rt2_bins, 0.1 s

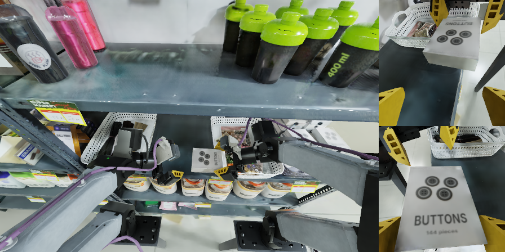R 210 -68 109, 9 88 -47, 100 -9 2, 87. L 199 80 115, 34 -80 -49, -94 -31 -15, 93. Camera -57 27 584, 67 2 -74, 4 -100 0

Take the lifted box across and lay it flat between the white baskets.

0 128 128 128 128 128 128 128 128 128 128 128 128 128 1
